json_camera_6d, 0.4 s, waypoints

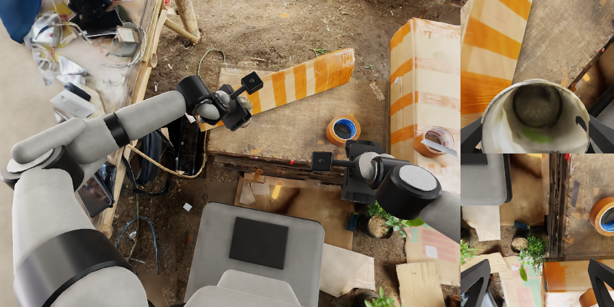R 290 52 607, 10 24 97, 17 -96 22, 89. L 29 -122 729, 43 0 90, 53 81 -25, 64. Camera 919, -10 -25 -96
{"right": {"position": [0.290, 0.052, 0.607], "rotation": [-0.979, -0.146, 0.141, 0.174, -0.961, 0.215], "gripper": 0.089}, "left": {"position": [0.029, -0.122, 0.729], "rotation": [0.732, -0.584, -0.352, 0.527, 0.812, -0.250], "gripper": 0.064}}

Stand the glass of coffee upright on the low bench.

{"right": {"position": [0.290, 0.052, 0.607], "rotation": [-0.979, -0.146, 0.141, 0.174, -0.961, 0.215], "gripper": 0.089}, "left": {"position": [0.126, -0.080, 0.833], "rotation": [0.779, -0.502, -0.375, 0.431, 0.864, -0.261], "gripper": 0.023}}
